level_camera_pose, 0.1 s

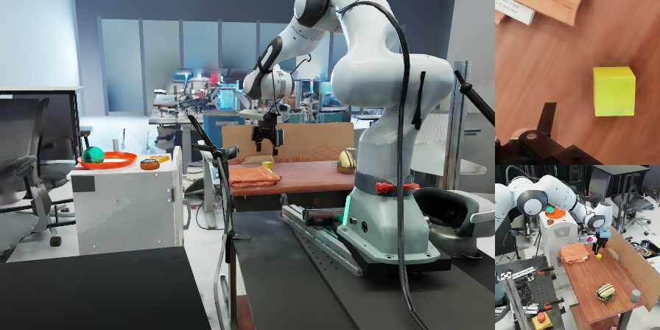R 77 312 1446, -2 100 -2, -67 0 74, 87. Camera 374, 0 24 97, 100 0 0
R519578611498600498433500574087

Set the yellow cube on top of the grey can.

R520578611500600500434500575087
